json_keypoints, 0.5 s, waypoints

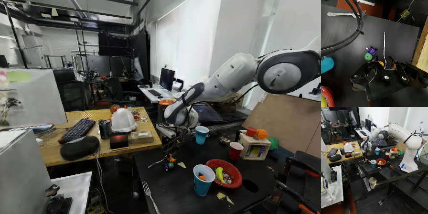R 687 156 54, 0 36 -93, 100 -9 -3, 40. Camera 247 601 602, 70 -61 -36, -65 -76 4
{"arm": {"points": [686.1, 113.0, 165.8, 656.6, 158.7, 54.6, 716.7, 153.0, 52.8]}}

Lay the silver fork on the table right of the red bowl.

{"arm": {"points": [693.3, 126.8, 130.4, 667.0, 171.0, 17.8, 727.1, 165.0, 17.6]}}
